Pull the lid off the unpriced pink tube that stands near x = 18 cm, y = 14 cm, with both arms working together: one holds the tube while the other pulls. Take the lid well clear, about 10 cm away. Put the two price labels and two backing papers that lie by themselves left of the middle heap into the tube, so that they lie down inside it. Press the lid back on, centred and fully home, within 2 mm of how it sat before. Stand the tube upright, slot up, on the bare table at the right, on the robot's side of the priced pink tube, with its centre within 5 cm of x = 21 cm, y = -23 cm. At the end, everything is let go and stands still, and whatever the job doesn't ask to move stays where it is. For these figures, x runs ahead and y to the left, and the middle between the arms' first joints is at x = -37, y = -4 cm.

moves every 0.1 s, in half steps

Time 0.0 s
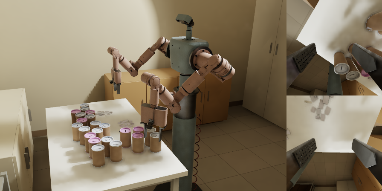C520 R447690790500600502463498593082e482656823 L518690593497600500411497545082e551657630

R500502489497496503500 L493498508500508500500
R501502481492490505500 L483494517500516500500
R499504468486482510500 L471488532500526500500
R499506452482476513500e510508530 L462486543498536499500
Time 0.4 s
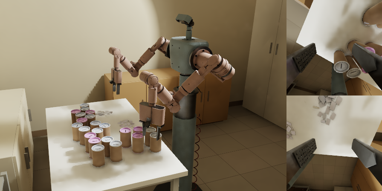C520 R446690786495600496456501590082e483657824 L516689596498600500416498554082e551656631

R500508438477472515500e516512538 L448482559498546499500
R498510433473466520500 L436482574500552500500
R500510427471464519500 L440486569500552500500
R502512426471464519500 L448490559498554499500e488488491
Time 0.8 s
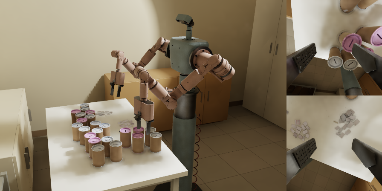C520 R445691767484594471433512573082e488661831 L503686611499600501445498583082e547653635

R507512426471466519500e498454630 L452492554498554499500e491490479
R509512435473464520500e505460611 L453494551498556499500
R513512438475464521500 L452494554498554499500
R515510433473466520500 L448494559498552499500
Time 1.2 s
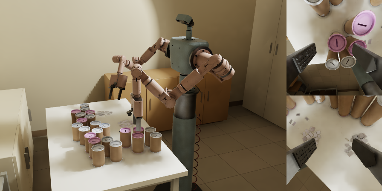C520 R446692751481583447414511549082e491658849 L494686622500600501482499598082e544649633

R526512431472466517500 L447494561500552500500e481472478
R531512430470466517500 L446494563500554500500e477466470
R533512429470466518500e541524511 L451498556498556499500
R537512431472466517500e535524503 L456500550498552499500
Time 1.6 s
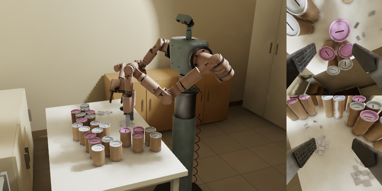C520 R451694736486566426402504522082e500664850 L483685634500600501523499597082e540643630

R543512431473466515500 L465512542498536499500
R546510430470466517500 L472526534497520501500e491482479
R548510430470466517500 L485530518499510502500e499494468
R547508432471468515500 L497532501
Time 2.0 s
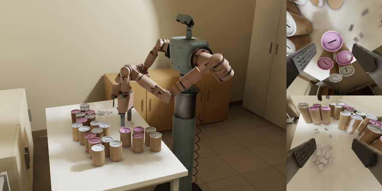C520 R460696721500548412401490495082e506670845 L478690640499600500537500593082e538640627

R540504440476472512500 L499518497
R534504449479476509500 L499504502
R526502465485484505500 L499500502e495486474
R517502477490490503500 Le495484468
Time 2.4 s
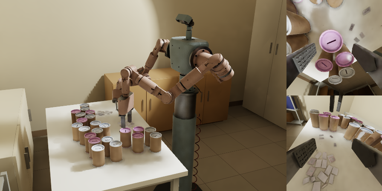C520 R466697712510536407403482482082e508674836 L478692641500600501537499593082e539641625

R509500488495494502500 L500498496
R503500497
hold
hold
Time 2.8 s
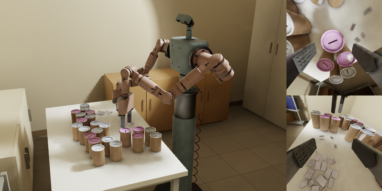C520 R467697710512535407404481481082e509674834 L478692640499600500537500593082e539640623

R504500501
R504500501
hold
hold
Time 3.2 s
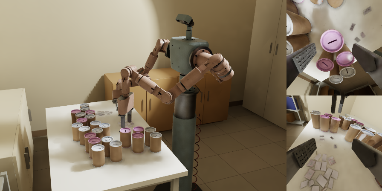C520 R467697710512535407404481481082e509674834 L478692640500600500537500593082e539640623

hold
L496516499
L491532495499500497500
L494542493
L496544494e504504482
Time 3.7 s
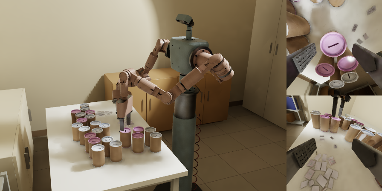C520 R467697710512535407404481481082e509674834 L476697640500600500537500593082e539640623

L499538497e506504479
L501534496
L501518498500500500495
L503506499500500500495
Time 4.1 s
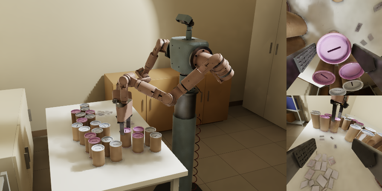C520 R467697710512535407404481481082e509674834 L476703639500600500537500593080e540641620

L500502500500500500489
L500500500500500500489
L500500500500500500489
L501500498500500500489
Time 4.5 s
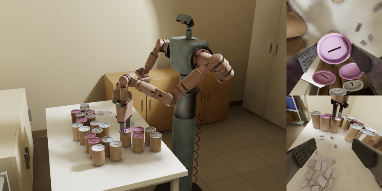C520 R467697710512535407404481481082e509674834 L476703639500600500537500593071e540641620

L500500500500500500489
L500500500500500500495
L500500500500500500495
L500500500500500500495
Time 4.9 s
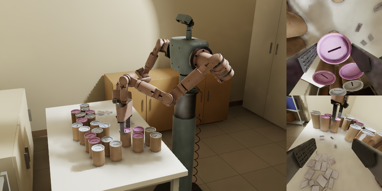C520 R467697710512535407404481481082e509674834 L476703639500600500537500593071e540641620

L500500500500500500505
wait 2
L500482500
L499466502
L485460524501502503500
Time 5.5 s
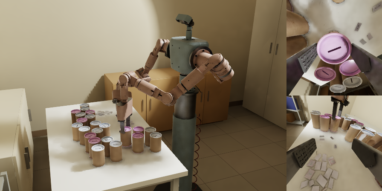C520 R467697710512535407404481481082e509674834 L476700639500600500537500593071e539639621

L471460549502504505500
L461464580503508508500e472456530
L456468601505510508500e470450540
L471478611506514513500
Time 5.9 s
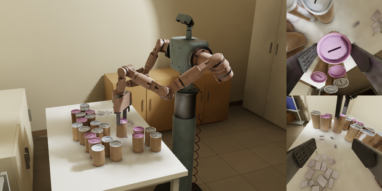C520 R467697710512535407404481481082e509674834 L468692656495600503542500591071e534633627

L489486620507516515500
L506496626509516516500
L515500623509516516500e509526527
L517502609508514514500e507518520
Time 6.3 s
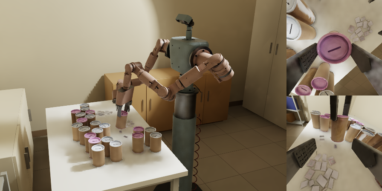C520 R467697710512535407404481481082e509674834 L469691681483598510551500586071e535636635

L516502594507514511500
L511500568505510508500
L508500548502506505500
L502502522
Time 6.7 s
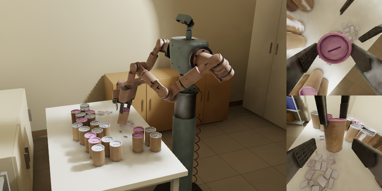C520 R467697710512535407404481481082e509674834 L471691694479597514557500582071e536639639

L500500506
hold
hold
R503506486
R505510470
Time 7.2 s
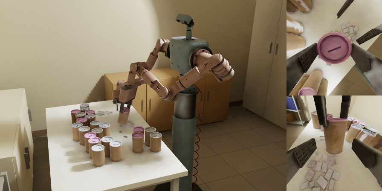C520 R468698709512535407404482480082e509675833 L471691695479597514557500582071e536639640

R508514456
R507516447
R509516448
R508514450
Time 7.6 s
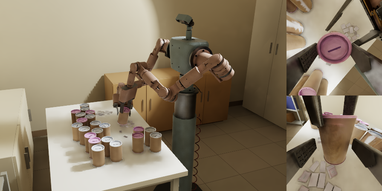C520 R469701699512535407404481480082e509676825 L471691695479597514557500582071e536639640

R505512457
R505510465
R503504482501500498493
R502500494501500498493
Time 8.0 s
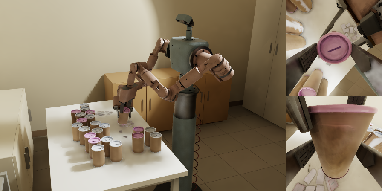C520 R470703693513535407404482480078e509676819 L471691695479597514557500582071e536639640

R501500498500500500485
R500500500500500500485
R500500500500500500485
R500500500500500500493
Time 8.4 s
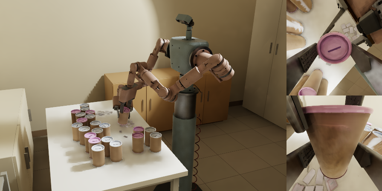C520 R469703693512535407403482481070e509676819 L471691695479597514557500582071e536639640

R500500500500500500493
R500500500500500500493
hold
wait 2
L503494499
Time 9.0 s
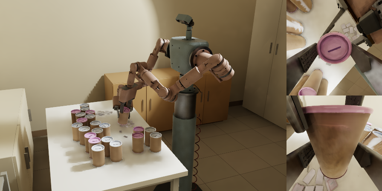C520 R469703693512535407404482481070e509676819 L471691695479597514557500582071e536639640

L503486497
L503484497
L504482500
L504478500
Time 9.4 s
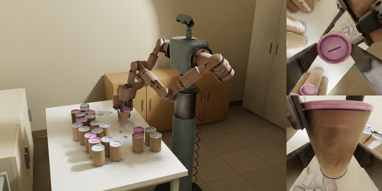C520 R470701692513534407404481480070e509676819 L472688694479597514557501582071e536638639

L505476498e491484484
L505470498e489480483
L507466494
L503480497
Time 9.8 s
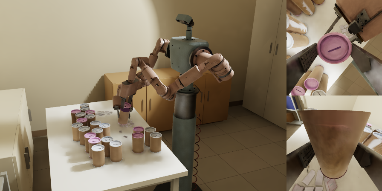C520 R470702692513535407404481480070e509676819 L473682694478597514557501582071e534635638

L500494500
L502500501
hold
R500502511 L519502501499500497500
R500504522501500503490 L536504501497500492500
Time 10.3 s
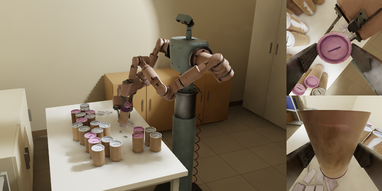C520 R470703694512535407404482480070e509676821 L475681694480597513557501582071e534635638

R499512542502500505490 L568506502490500486500
R499514555 L595508504486500480500
R499516559503500503490 L606526508485502477500
R499516559502500505490 L609542505482502474500
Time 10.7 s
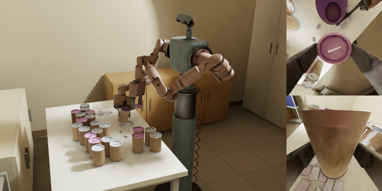C520 R469705703511536407404479480070e511677828 L491684693492600505556501583071e535637642

R498512544 L573578504489502483500
R499510532502500501490 L535608503
R501506515 L518624498
L508626497e554580510
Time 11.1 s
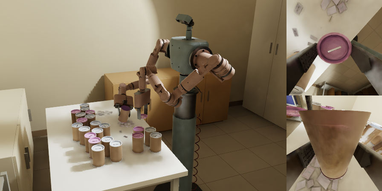C520 R469707710511537408404478480070e512676833 L502707695499600500557500582071e541647641

L503608497e554572520
L507592503
L506564502
L503538499e528528517
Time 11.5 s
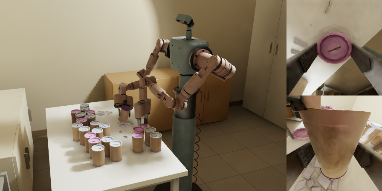C520 R469707710511537408405478480070e512676833 L502724694500600500557500582071e548657644

L501524498e526526523
L504520501
L503512503502500501514
L500504500500500500512
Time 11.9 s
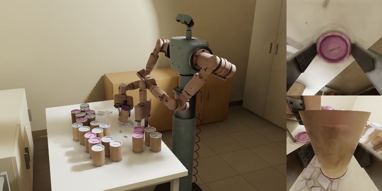C520 R469707710511537408405478480070e512676833 L503727694500600500556500583080e551660646

L498500499500500500505
hold
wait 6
L500484500
L500466500
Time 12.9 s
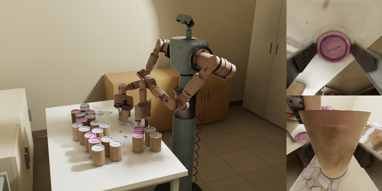C520 R469707710511537408405478480070e512676833 L503725694500600500557500582082e551659646

L491458478500512500495
L481454454500522500495e488490476
L466472419499534502489e489490449
L459492395500546500489
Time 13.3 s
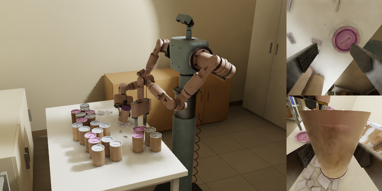C520 R469707710511537408405478480070e512676833 L498718683499600501574500567072e549657640

L465512401498540499489
L471522418497530501489
L485530454500514500489e510510480
L496534483500502500489e516520508
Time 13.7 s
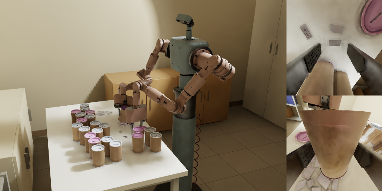C520 R469707710511537408405478480070e512676833 L493723669499600500585501552057e548656629

L500520500500498500491
L501506503500500500495
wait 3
L500502500
L497504501
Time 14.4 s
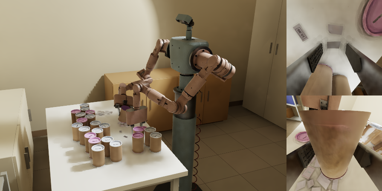C520 R469707710511537408405478480070e512676833 L493725669500600500585500553052e549657630

L497502501
L497502501
L497504503499502497500
L497504503e498500516
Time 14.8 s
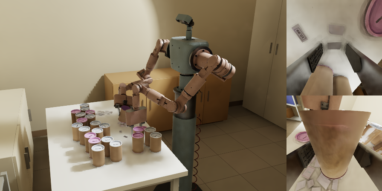C520 R469707710511537408405478480070e512676833 L492726669500600499586500552052e549657631

L497502503e503504514
L499502504
L501504503
L500506500
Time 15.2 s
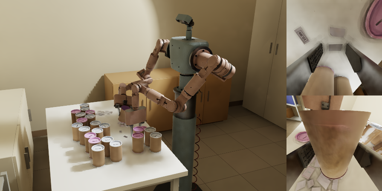C520 R469707710511537408405478480070e512676833 L492726670500600499586500552052e549657633

L500506500
hold
L500504500
L500504500
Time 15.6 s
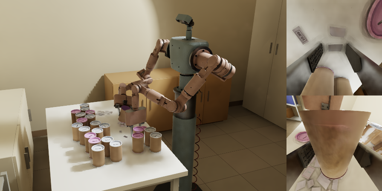C520 R469707710511537408405478480070e512676833 L492727670500600499585500552052e549657633

L500504500
L500506500
L500506500
L500504500
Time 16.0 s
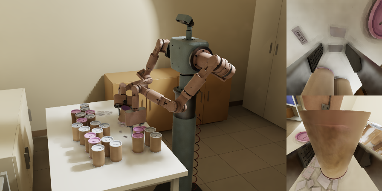C520 R469707710511537408405478480070e512676833 L492727670500600499585500552051e549657633

L500500500
hold
L502500501
L503498499
hold
L500502500500500500473
L500504500500500500473
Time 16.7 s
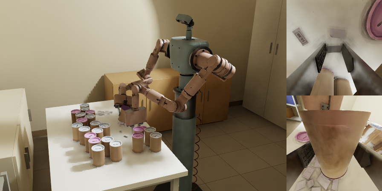C520 R469707710511537408405478480070e512676833 L492727670500600500586500552033e549658633

L499502502500500500490
L500500500500500500494
L500500500500500500494
L500502500500500500494
L502482501502498501504
L500462500
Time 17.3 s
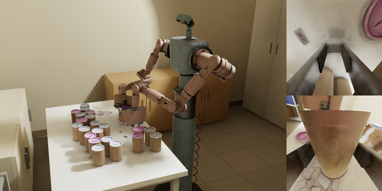C520 R469707710511537408405478480070e512676833 L492725670500600500585500552031e549657633

L498428499505494504500
L497400501506492507500
L489390524507490509500
L478388547509488510500
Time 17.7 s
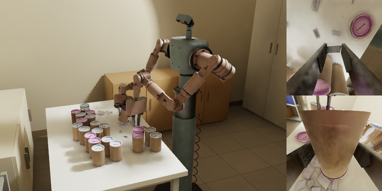C520 R469707710511537408405478480070e512676833 L491706672495600504581502559031e547654633

L465406581519480518500
L452426604525472524500e491488531
L453448613524472522500e492490533
L451460614520476520500
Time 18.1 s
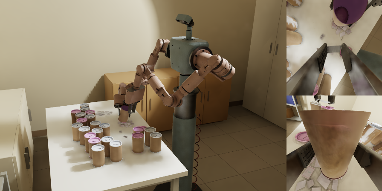C520 R469707710511537408405478480070e512676833 L483692690481597516569502573031e544651639

L455466609520478520500
L460472600519478518500
L472496562509488510500
L482516530502498505500
